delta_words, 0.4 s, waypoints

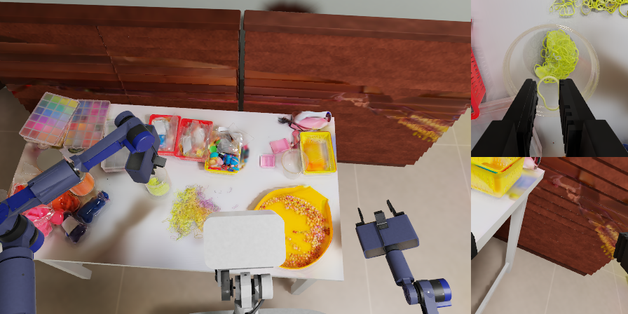R 422 1117 373, -4 38 92, 93 -31 17, 82. L -264 1079 489, 4 100 -1, -17 0 -98, 13. Camera 1216, 0 90 44, 100 0 0

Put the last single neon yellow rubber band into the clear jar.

R right 0 tipaway 0 L right 2 down 78 near 3 tipaway 0 close 13
